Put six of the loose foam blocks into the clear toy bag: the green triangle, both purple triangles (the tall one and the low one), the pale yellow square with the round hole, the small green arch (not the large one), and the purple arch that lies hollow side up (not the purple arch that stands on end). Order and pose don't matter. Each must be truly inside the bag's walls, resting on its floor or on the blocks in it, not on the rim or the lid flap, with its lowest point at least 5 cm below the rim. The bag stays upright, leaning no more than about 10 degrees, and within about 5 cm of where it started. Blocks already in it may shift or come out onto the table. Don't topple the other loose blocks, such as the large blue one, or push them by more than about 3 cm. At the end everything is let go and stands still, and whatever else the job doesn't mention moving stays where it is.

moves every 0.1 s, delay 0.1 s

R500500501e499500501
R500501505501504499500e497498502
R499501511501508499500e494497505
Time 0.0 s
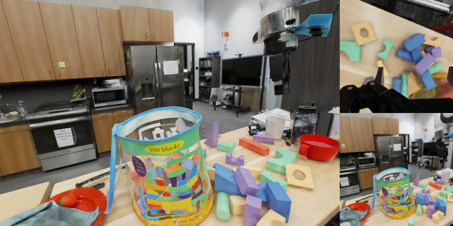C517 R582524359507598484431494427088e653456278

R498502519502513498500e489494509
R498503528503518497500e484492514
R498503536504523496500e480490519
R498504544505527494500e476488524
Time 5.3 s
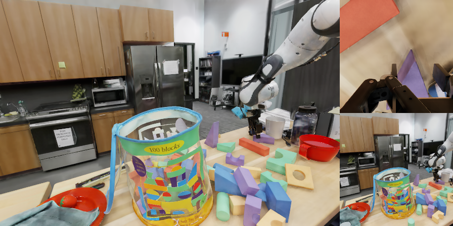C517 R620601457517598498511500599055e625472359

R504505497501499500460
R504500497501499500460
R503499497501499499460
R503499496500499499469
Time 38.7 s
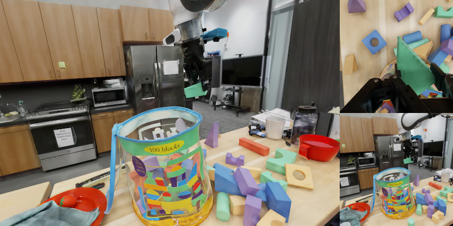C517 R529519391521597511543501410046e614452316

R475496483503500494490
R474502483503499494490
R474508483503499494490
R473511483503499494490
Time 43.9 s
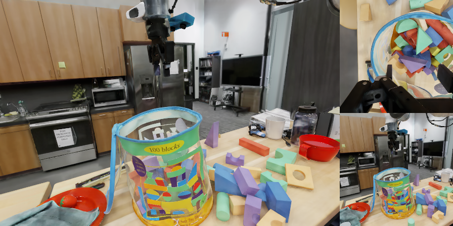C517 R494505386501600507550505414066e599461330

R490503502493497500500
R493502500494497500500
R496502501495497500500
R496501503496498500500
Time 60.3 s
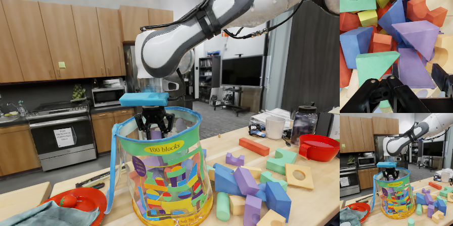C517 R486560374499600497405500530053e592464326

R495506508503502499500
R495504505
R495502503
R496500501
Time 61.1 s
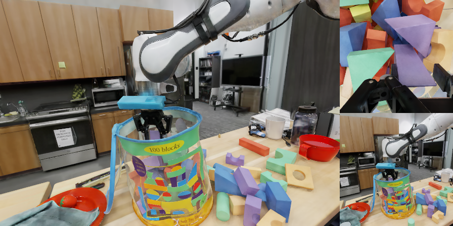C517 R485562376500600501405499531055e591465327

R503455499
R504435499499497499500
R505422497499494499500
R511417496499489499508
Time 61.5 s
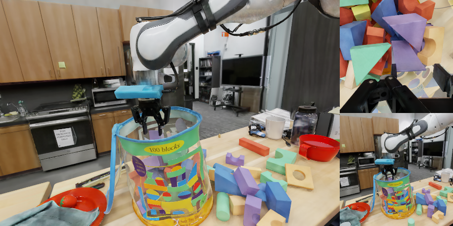C517 R483551377500600501405499531055e591464326

R515417494499486500508
R527423494498484500506
R538429493498483499500
R553438493497483499500
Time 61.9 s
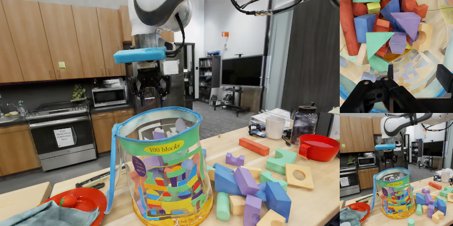C517 R487527377500600503402499521063e596461324

R563445493497483500500
R569451491496483500500
R573457489496483500500
R568464487496484500500
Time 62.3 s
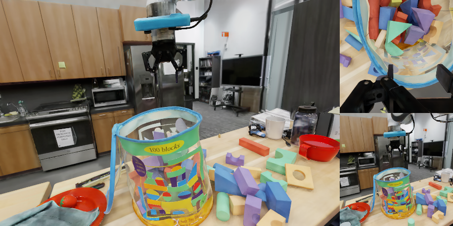C517 R501509379500600503400500507063e605456320

R561471486497485500500
R555475485497487501500
R552478485497487501500
R538487486496490501500
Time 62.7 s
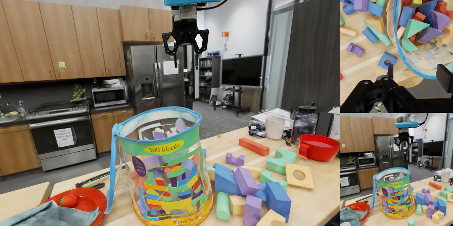C517 R517498379501600503400501496063e616451314

R526495487496493501500
R515502488496495501500
R509506488496496500500
R507507489496496500500
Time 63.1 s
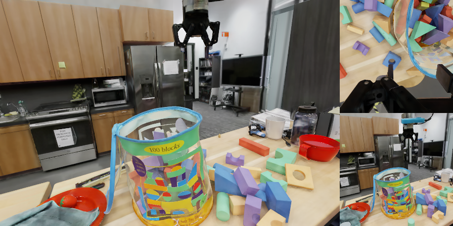C517 R523494378500600503400500492063e620450311

R506505490497496500500
R506503492498497501500
R505500494
R503499496
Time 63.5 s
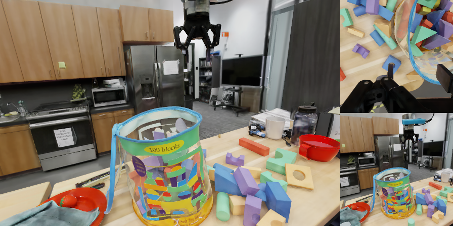C517 R525496376500600500401500489063e621450310

R501499498
hold
R498501501
R497501502
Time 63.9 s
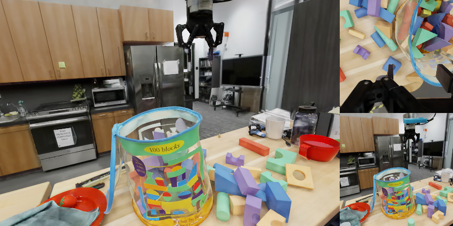C517 R526495375500600500401500488063e623450309

R497501503
R497500503
R497500503
R497500502
R498500501
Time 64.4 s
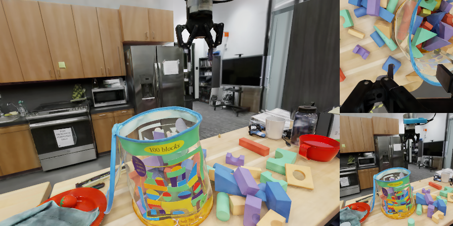C517 R526495375499600500401500488063e623450309

R498500501
hold
R499504502e498500502
R501513507500499499500e499500502
R505527513500498499500e501500501
R512545520500497499500e504499499
R520561526500495499500e508499497
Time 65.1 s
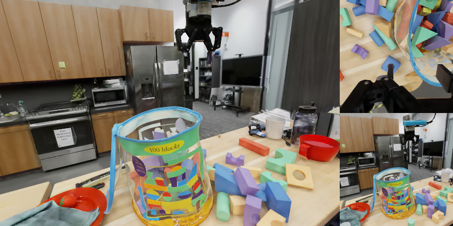C517 R525499377499600500401499488063e623450309

R530576528500494499500e511499495
R540587526500493500500e514498492
R551595521500492500500e518498489
R562600513500492500500e521497486
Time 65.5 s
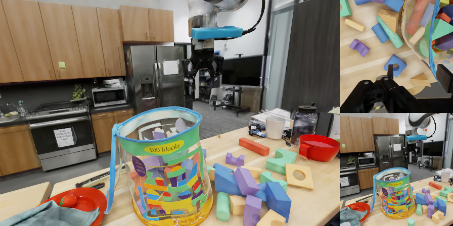C517 R531522387500600500402500483063e623450310

R571601503500491501500e523497482
R577599493501491501500e524497479
R580594482501491501500e525497477
R581587473501491502500e524498476
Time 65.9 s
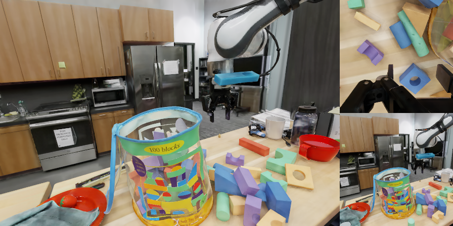C517 R550554391501600499403501475063e626449309

R578578466501491502500e523498475
R573567461501492502500e522499475
R565555460502493502500e520499476
R555543462502494502500e519500477
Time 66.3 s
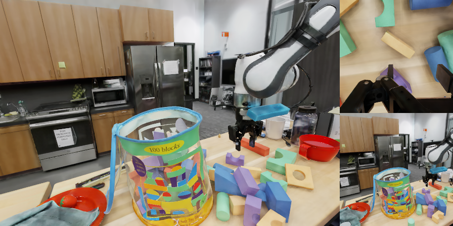C517 R573581384502600498405501468063e629449306

R542529467502495502500e517500479
R529516476502496502500e514500482
R516504486501497502500e512500484
R507497493501497502500
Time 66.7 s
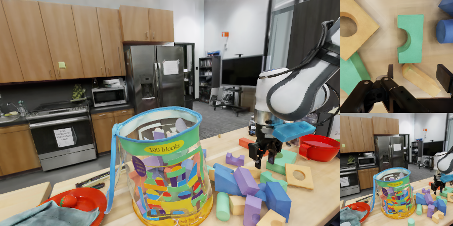C517 R585592375501600499406501465063e632449304

R502494497501498502500
R501494499
R501494499
R501495498
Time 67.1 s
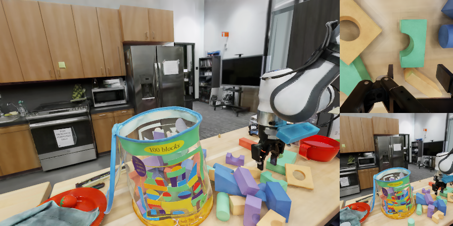C517 R586592375501600499407500464063e633449302

R501495498
R500496498
R500498498
R499499498
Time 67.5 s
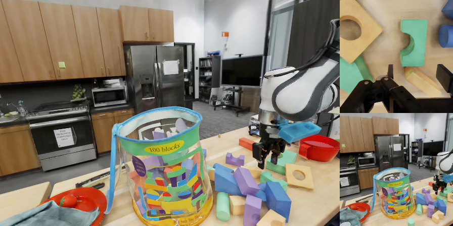C517 R587591375499600500407500463063e634449301

R499500498
R498501499
R498501499
hold
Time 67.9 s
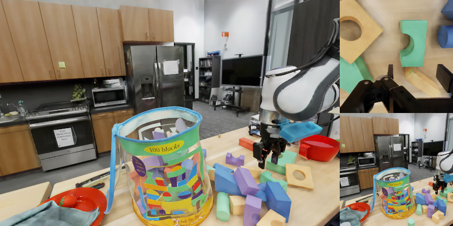C517 R587591374499600500407499463063e634449300

hold
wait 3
R499513501
R498524501
R498535501
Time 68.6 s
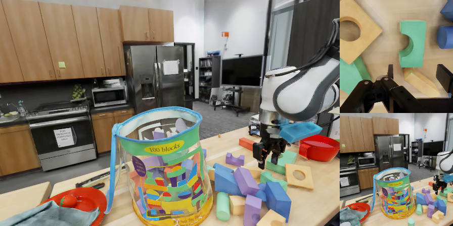C517 R586592374499600500407499463063e634449301

R498543502
R498539502
R498533503
R498521504501499500460
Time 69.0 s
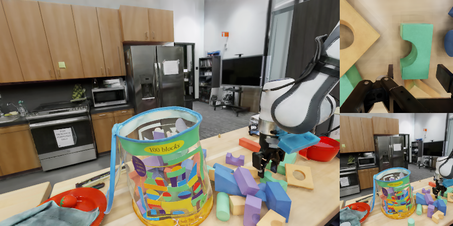C517 R586601373500600499407499463063e628449310

R497512505501499500460
R496505506501499500460
R496502506501499501460
R496502506502499501461
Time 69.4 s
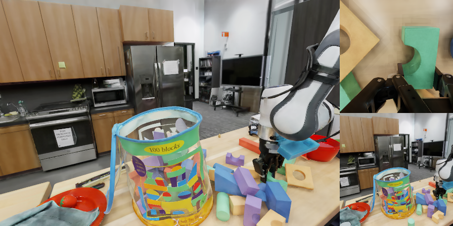C517 R587605373500600499407500463032e625450314

R496502506502499501468
R497502505501499501468
R497502504501499500468
R499502502
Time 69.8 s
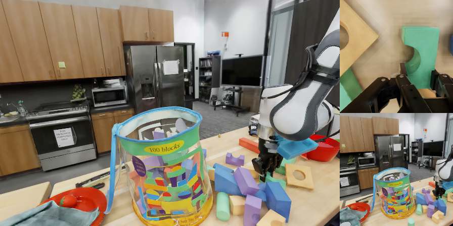C517 R586605374500600500407500463032e625450314

R499502502
R499502502
R499501502
R501478495
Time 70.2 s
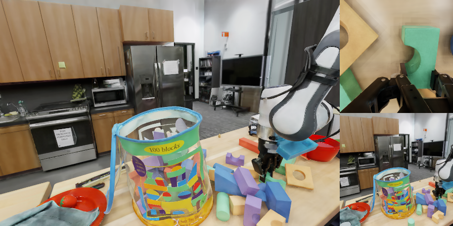C517 R586605374500600500407500463032e625450314

R503456489
R504446486
R507442483
R508455483
R510471484
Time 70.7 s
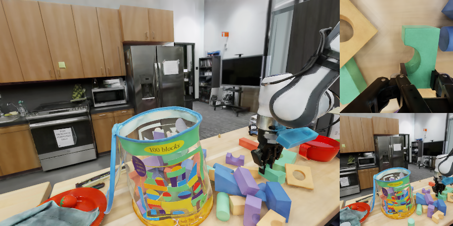C517 R584592374499600500408499462032e632449304

R511486484
R511494485
R510496486
R509496488
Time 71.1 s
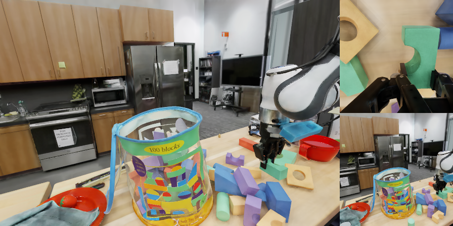C517 R585590372498600500408498462032e636449298

R507495491
R505494494
R504495497
R502497500
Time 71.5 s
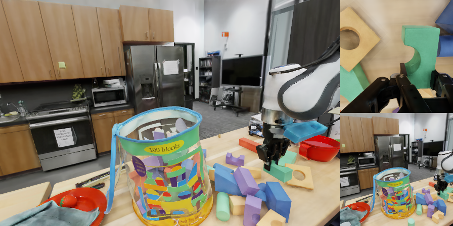C517 R587589370500600499408500462032e637449296

R502499501
R501501502
R501502502
R500502502
